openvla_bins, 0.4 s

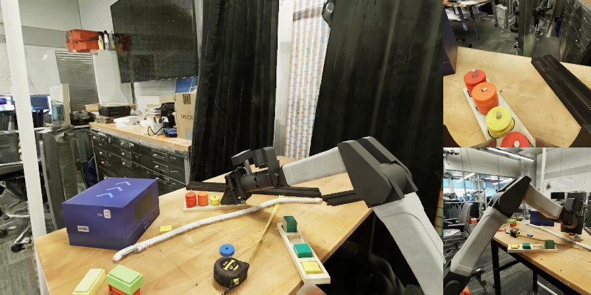R 20 180 832, -80 25 55, 51 -21 83, 51. Camera 393, -2 -97 -23

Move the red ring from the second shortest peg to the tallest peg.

128 129 127 128 128 128 174
